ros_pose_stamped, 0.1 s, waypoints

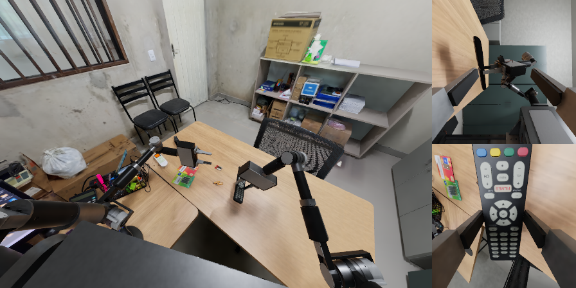R 539 -13 125, 3 47 -88, -2 -88 -48, 48. L 604 176 207, 1 -100 0, 0 0 100, 68. Base. Head 14 43. Camera 139 20 767, 71 18 -68, 24 -97 0
right_pose: {position: {x: 0.5387, y: -0.0126, z: 0.1250}, orientation: {x: -0.969, y: 0.012, z: -0.010, w: 0.245}}
right_gripper: {position: 0.0481}
left_pose: {position: {x: 0.6040, y: 0.1758, z: 0.2067}, orientation: {x: 0.707, y: 0.005, z: 0.002, w: 0.707}}
left_gripper: {position: 0.0682}
base: {forward: 0.0000, left: 0.0000, turn_left: 0.000}
head: {pan: 0.251, tilt: 0.749}

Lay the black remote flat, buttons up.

right_pose: {position: {x: 0.5394, y: -0.0205, z: 0.0892}, orientation: {x: -0.999, y: 0.009, z: -0.021, w: 0.048}}
right_gripper: {position: 0.0416}
left_pose: {position: {x: 0.6040, y: 0.1758, z: 0.2070}, orientation: {x: 0.706, y: 0.002, z: 0.000, w: 0.708}}
head: {pan: 0.248, tilt: 0.745}
